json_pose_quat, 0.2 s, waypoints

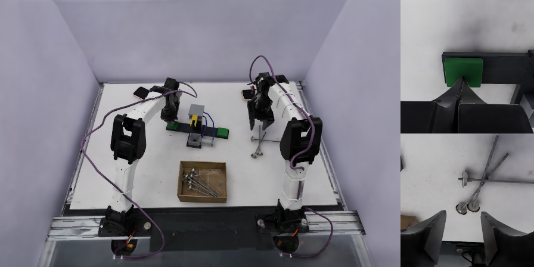R 387 -248 110, 6 3 -100, 0 -100 -3, 50. L 467 145 42, 30 -6 -95, -18 -98 0, 0. Camera -158 15 926, 53 -1 -85, -2 -100 0
{"right": {"position": [0.387, -0.248, 0.110], "rotation": [0.013, -0.999, 0.001, -0.032], "gripper": 0.050}, "left": {"position": [0.467, 0.145, 0.042], "rotation": [0.016, 0.984, -0.091, 0.153], "gripper": 0.000}}

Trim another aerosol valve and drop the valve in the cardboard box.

{"right": {"position": [0.393, -0.263, 0.090], "rotation": [0.004, -0.999, 0.039, 0.003], "gripper": 0.054}, "left": {"position": [0.471, 0.144, 0.012], "rotation": [0.012, 0.985, -0.090, 0.147]}}
